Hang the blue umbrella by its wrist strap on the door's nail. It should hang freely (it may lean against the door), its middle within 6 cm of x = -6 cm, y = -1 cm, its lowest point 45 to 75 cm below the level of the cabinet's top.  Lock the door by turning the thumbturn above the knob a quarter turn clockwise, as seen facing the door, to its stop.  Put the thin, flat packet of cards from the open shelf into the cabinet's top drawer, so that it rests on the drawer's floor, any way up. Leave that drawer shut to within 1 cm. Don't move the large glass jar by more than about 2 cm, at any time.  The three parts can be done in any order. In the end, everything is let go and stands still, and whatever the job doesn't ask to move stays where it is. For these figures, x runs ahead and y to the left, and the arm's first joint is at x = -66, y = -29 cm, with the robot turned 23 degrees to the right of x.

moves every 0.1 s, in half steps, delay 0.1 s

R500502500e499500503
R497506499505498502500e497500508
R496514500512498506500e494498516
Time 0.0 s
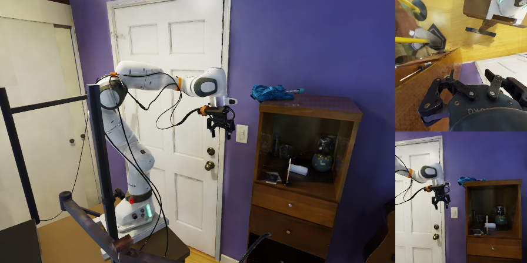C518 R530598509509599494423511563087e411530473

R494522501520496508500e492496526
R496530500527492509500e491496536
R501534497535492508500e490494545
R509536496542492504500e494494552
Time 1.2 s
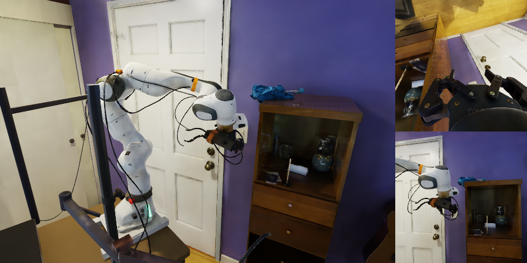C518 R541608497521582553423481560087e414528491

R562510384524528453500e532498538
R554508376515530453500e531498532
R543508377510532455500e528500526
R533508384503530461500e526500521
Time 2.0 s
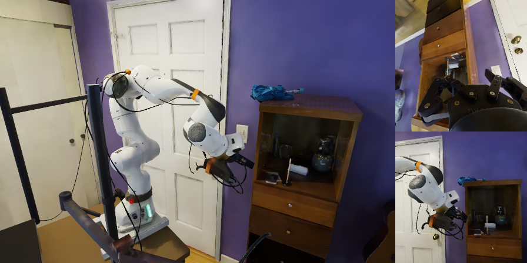C518 R553609464563559551439497579087e422527497

R504502489497504493500
R503502496496502495500
hold
hold
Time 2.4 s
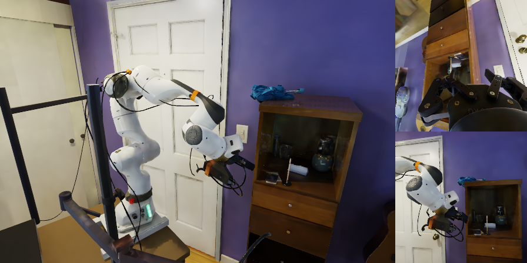C518 R553609463564558551439498579087e423527497

hold
hold
hold
hold
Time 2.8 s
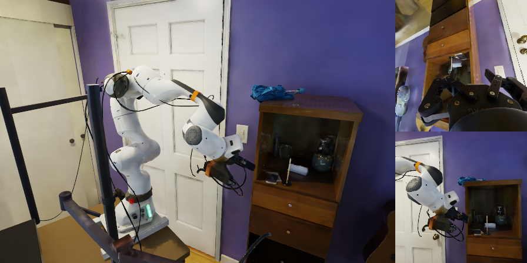C518 R553610463565558550440499580087e423527498

hold
R499496503
R499496503
R499496503
hold
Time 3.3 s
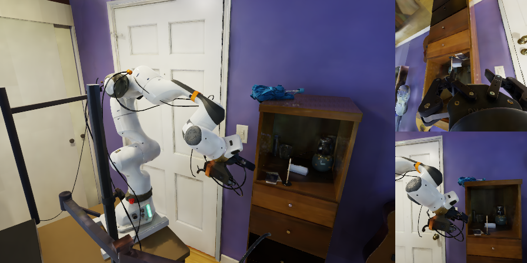C518 R553610463565558549440500580087e423527498

hold
hold
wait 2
R522520491504496498492
R544538485505492497492
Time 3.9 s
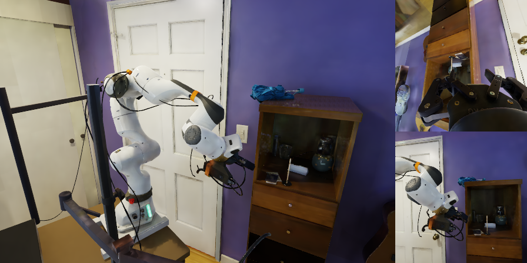C518 R553609463565557549440500580085e424527497

R563556478506488495495
R581566470506486495493
R594572466508484494493
R601572465508482494493
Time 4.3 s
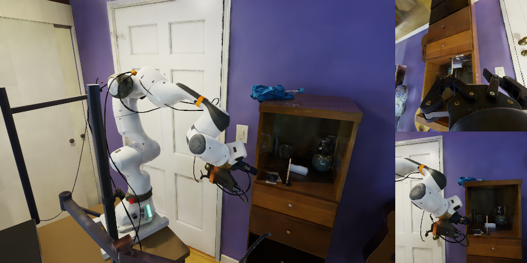C518 R558616461565555552437500578075e430527492

R602570464508482494492
R602568467510480493492
R601566469510480493495
R599566470509480491493
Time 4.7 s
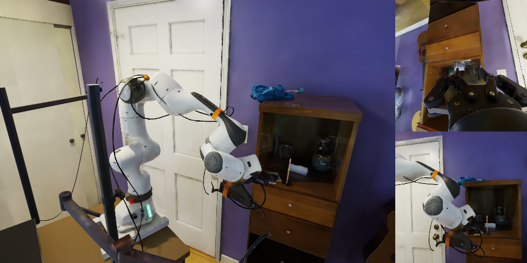C518 R569625457562553558432499574063e444530479

R597568471509480491493
R595568472509480491493
R593570473510480493492
R593574471510480493492
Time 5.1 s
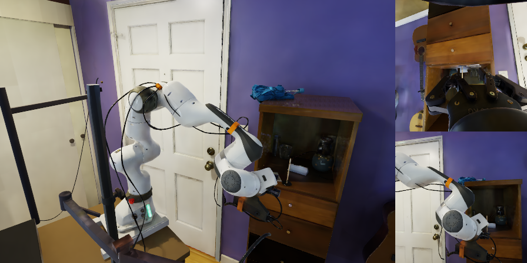C518 R580634453561548563428499569055e457537467

R588576471508478494495
R586582476506478495495
R584586481505478496495
R570576488505480496495
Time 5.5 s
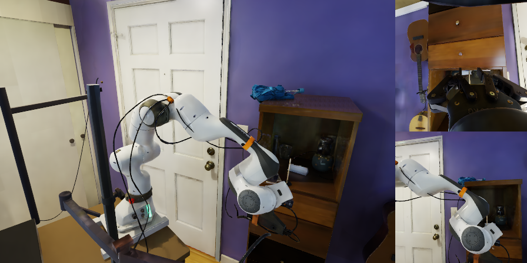C518 R592642449558544568424499565046e469546458

R560578504503484496500
R548576517502488499500
R534564519500490500500
R529556524498490501500
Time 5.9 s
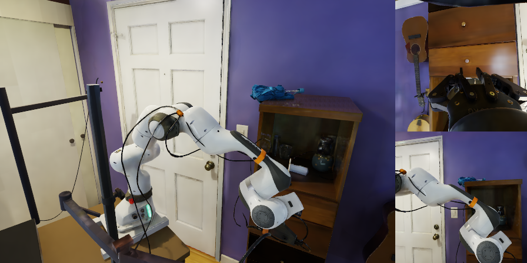C518 R600651450556541572421499562043e477556452

R527550520496492500500
R527546518496494500500
R523544516496496500500
R520540513
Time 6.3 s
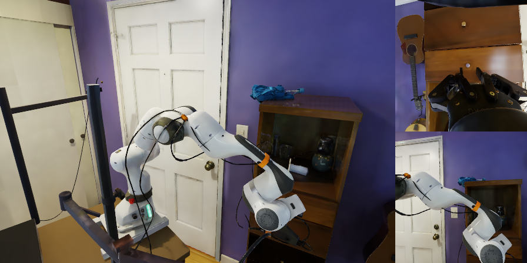C518 R603655454555541573420499560043e480559452

R517534512
R517530512
R517528512
R518528514
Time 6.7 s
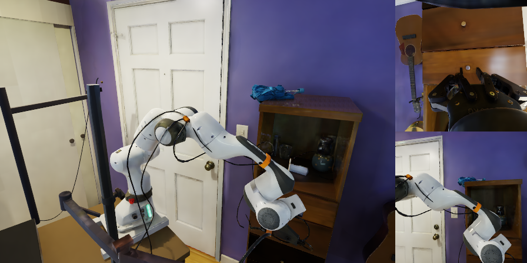C518 R604656457554541573420499560043e481560452

R517528512
R514528506
R512526501
R510524497
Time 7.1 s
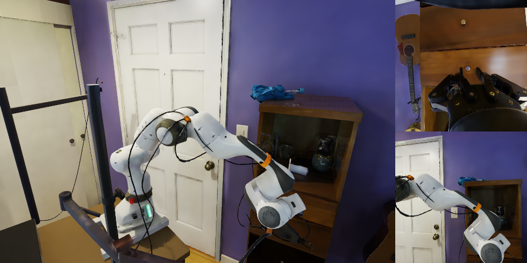C518 R605657459554542573420499560043e482561453

R510524497
R510522497
R506518499
R504510498
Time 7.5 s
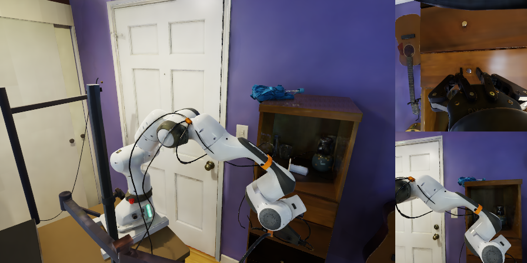C518 R606659459554541573420500560043e483562453

R501502497
R498498496
R496496497
R496496500
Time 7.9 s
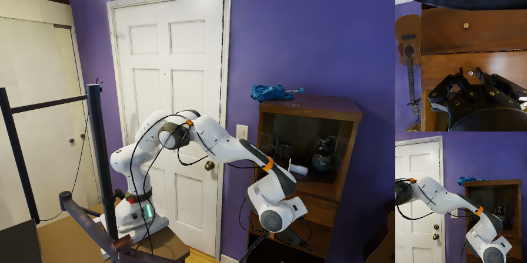C518 R607660458554542573420500559043e484564452

R495498503
R493498503
R493496503
R495498503
R495498503
R495498503
R495498503501498502460
R495498503501498502460
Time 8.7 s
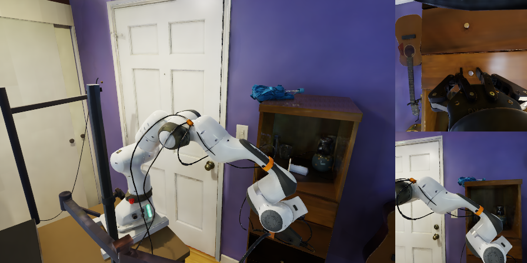C518 R607660458554542573420500559039e484564452

R495498503501498502461
R494498501501498502471
R496498500501500502481
R501498497501502502487
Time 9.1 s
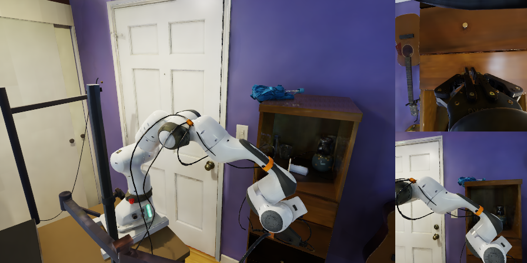C518 R606660459553542574419500558014e484564452

R501498497501502502487
R501498497501502502487
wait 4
R486498471
R473498444
R464498431
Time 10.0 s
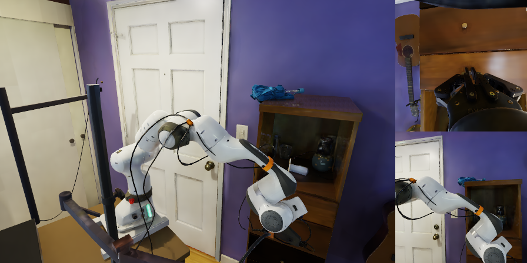C518 R606660457553542574419499559014e483563452

R456498413
R451498404
R456498413
R456498414
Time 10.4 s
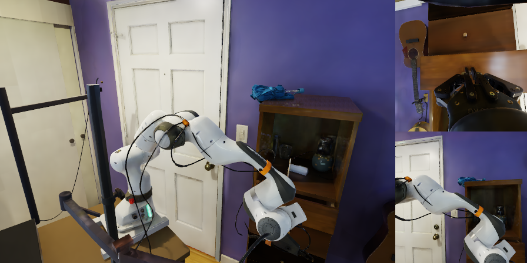C518 R600660447553543573420498560014e481563449

R457498416
R463498427
R461498423500496496490
R460500422502494495490
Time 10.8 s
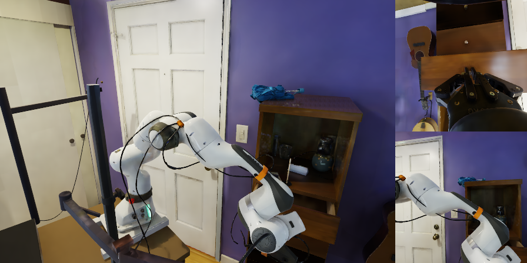C518 R594660435554544572421498561014e478563445

R463500429502494495490
R462500425504492494490
R459500420504492494490
R463500427504492494490
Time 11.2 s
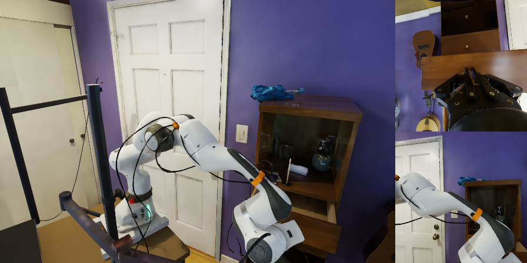C518 R588660423554544571421498562014e476564442

R461500423504492494490
R462500425504492494490
R464500431504492494490
R474500450504492494490
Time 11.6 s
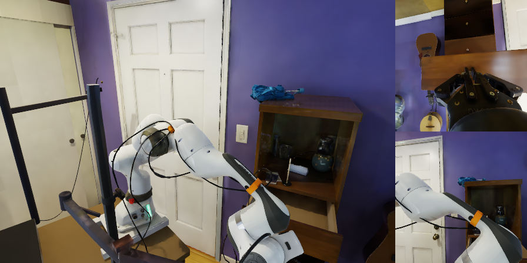C518 R582660412554544571421498562014e474567437

R477500458504492494490
R481500465504492494490
R483500468504492494490
R483500470504492494490
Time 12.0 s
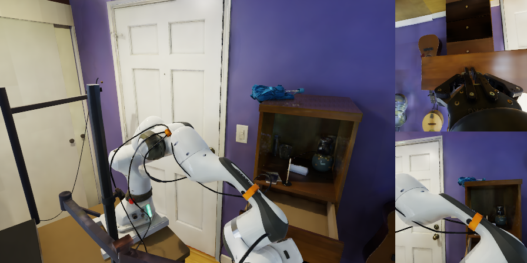C518 R578660406554544571421498562014e473569435

R487500473504492494490
R488500475504492494490
R490500478504492494490
R490500478504492494490
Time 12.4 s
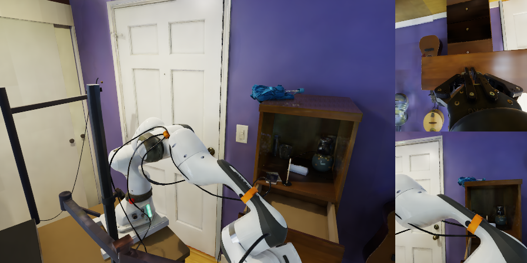C518 R576660402554544571421498561014e472571433

R490500478503492492490
R491500482503494492490
R494500487503494492490
R496500491503494492490
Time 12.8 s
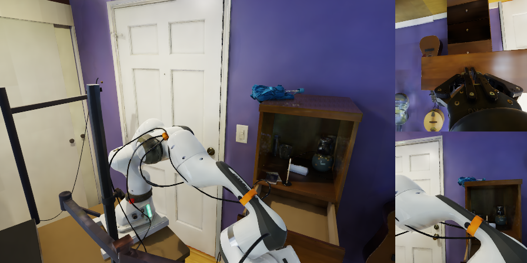C518 R575660400554544571421498561014e472572432

R497500495503494492490
R497500495503494492490
R497500495502494495490
R498502496502494495490
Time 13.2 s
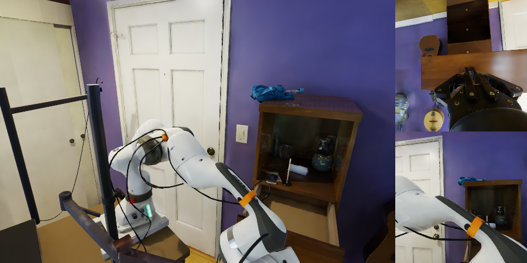C518 R575660399554543572421498561014e472573431

R499502498500496496490
hold
hold
R502502504
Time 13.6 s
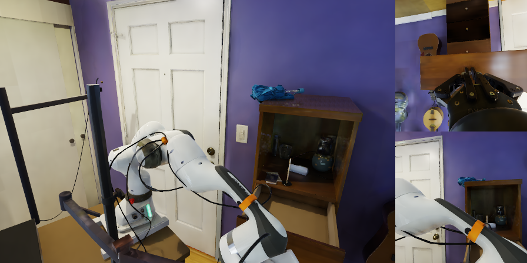C518 R574660398553542574420498559014e472575430

R502502504
R502502504
R502502504
R502502504498500501521
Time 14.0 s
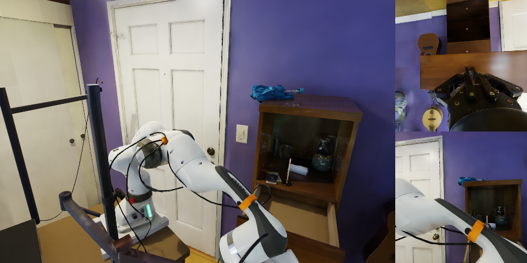C518 R574660398553542574419499559014e472575430

R502502504498500501521
R502502504500500500521
R502502504500502500511
hold
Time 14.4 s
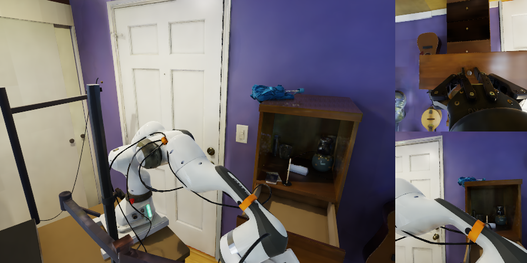C518 R575660399553541574419500558035e472575430

hold
hold
hold
hold
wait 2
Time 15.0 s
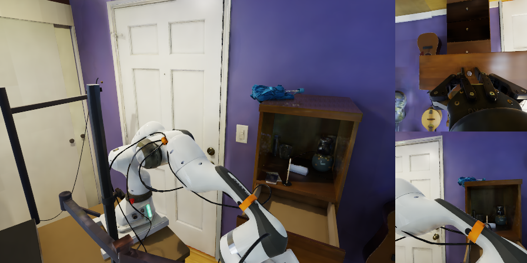C518 R575661399553542574419500559035e472575430

hold
R495450489
R489406477
R484364485
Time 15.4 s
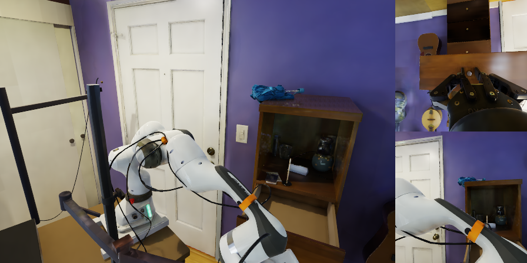C518 R575659398554542573419500559035e471574430

R481340498
R482338522505498506500
R484348541507498510500
R489378565510498520500
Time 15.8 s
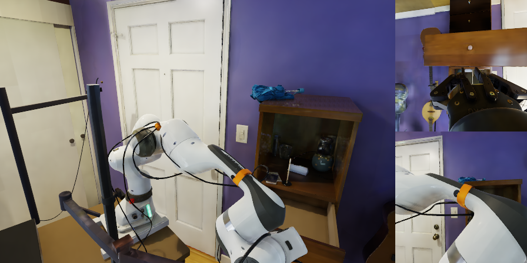C518 R574637396555542572420502559035e467565434

R493406583513500527500
R500440598515498535500
R504466605515498540500
R502482592514498538500
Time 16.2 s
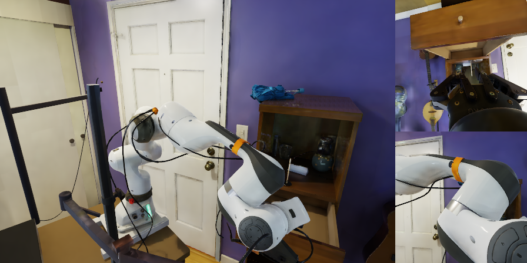C518 R575622407551543574420492559035e465555441

R505488589515500540500
R506488586516500541500
R504488578515500540500
R506488581512500539500
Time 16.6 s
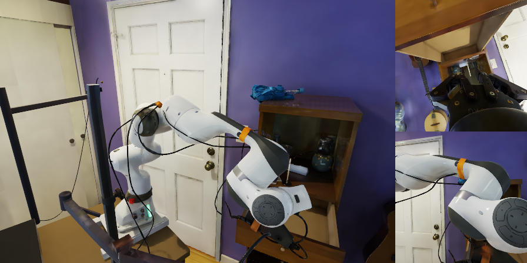C518 R577619421543546578423474558035e466551447

R506490586512500539500
R504490582511500537500
R503496585510500535500
R502502588508500534500
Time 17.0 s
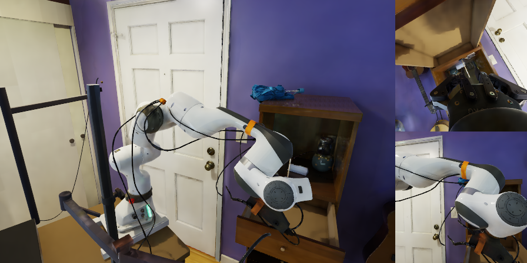C518 R580618434535547581428458555035e468549451

R502506586507500532500
R504512587505500529492
R506516586501500526492
R506520586501500524495
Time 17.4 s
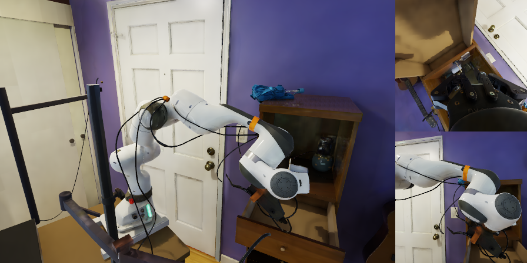C518 R581619450527547584434446552026e469547456

R503516561499502521500
R503516561499502521496
R504516564499502521500
R505516571499502521500
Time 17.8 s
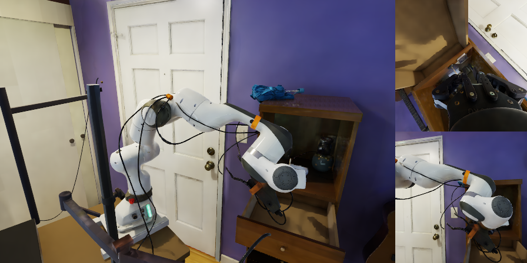C518 R582622462522548585438440551022e470546460

R506514559498502519500
R506512553497502517495
R505510542498502514495
R504508536498502514500
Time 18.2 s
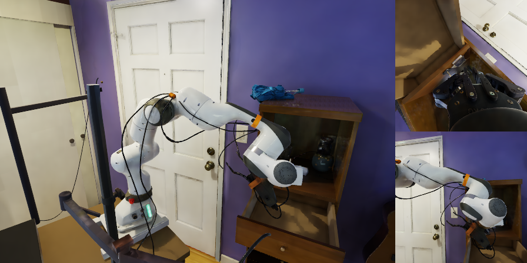C518 R583625471519549585441437550019e471545462

R504506531497502512500
R505504524499502512500
R505502520498502510500
R505502515498502510500
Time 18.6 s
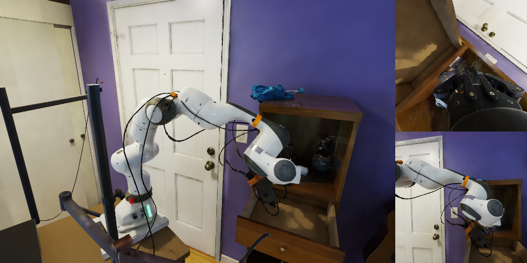C518 R583626477517549585443435549017e471545464

R506502513498502510500
R507502514498502510500
R507502514498502510500
R507500510497502508500
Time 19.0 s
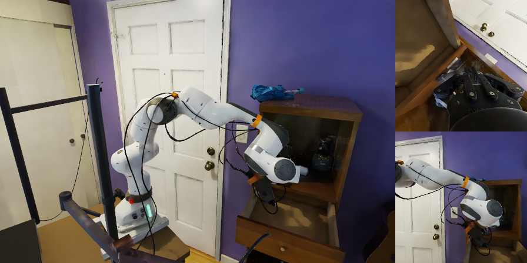C518 R583627480516549585444433549017e471545465

R506498504497502508500
R505498497496504506500
R506498495496504506500
R506496495498502505500
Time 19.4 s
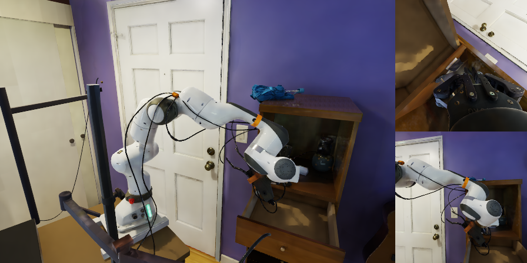C518 R583627481515550585444433549017e472545465

R505496496498502505500
R505496496
R505496496
R505498497
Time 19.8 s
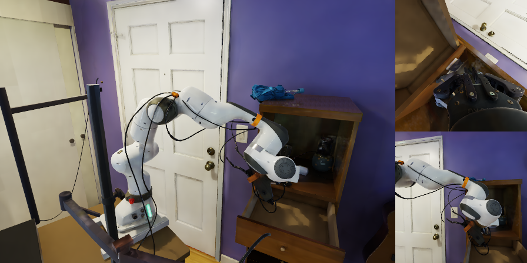C518 R583627481515550585446432550017e471545465

R507498497
R505500497
R505502496
R503504496
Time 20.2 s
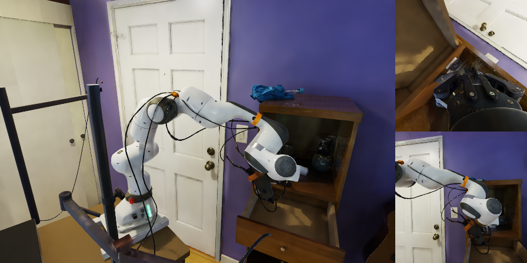C518 R584626481515551585447432550017e471545465

R503504496
R502504499
R502504499
hold
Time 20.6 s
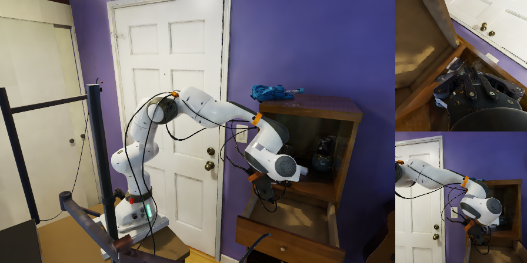C518 R584626480515551584447432551017e471545465

hold
hold
hold
hold
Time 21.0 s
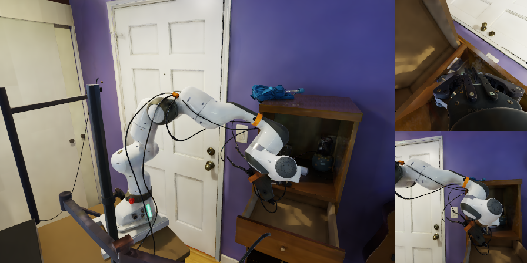C518 R584627480515551585447432551017e472545465

hold
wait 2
R508502525499498494489
R519508549499498489489
R530512568498498486486
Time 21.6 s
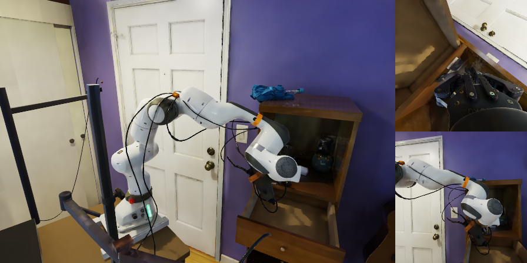C518 R585627481515551585446432550010e472545466

R538516579498500486493
R540518583499502489495
R538518579502504490500
R538518575503504492500
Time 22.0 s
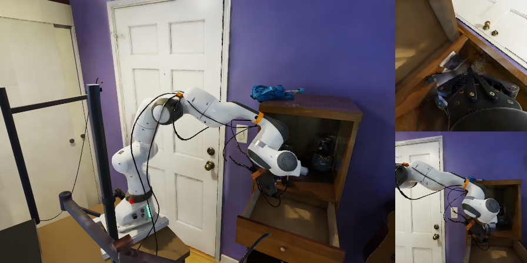C518 R591629494515552584442436550000e475546469

R537516567502504495500
R527512547503506496500
R526510536503506496500
R526510530503506496500
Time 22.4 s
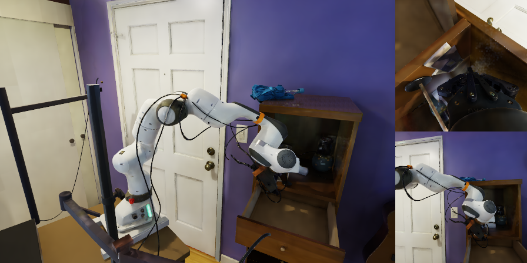C518 R594631502515553584441437550000e477547471

R523506520504506498500
R523508520504506498500
R523510520504506498500
R521508516504506498500
